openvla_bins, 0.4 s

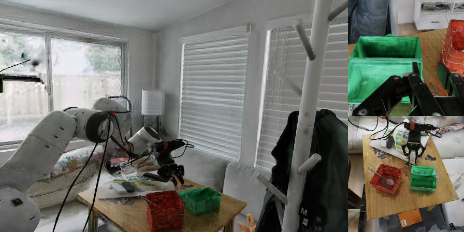R 21 291 995, 45 50 -74, -86 3 -51, 32. Camera 519, 4 -99 -14

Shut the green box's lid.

128 128 128 128 128 128 93
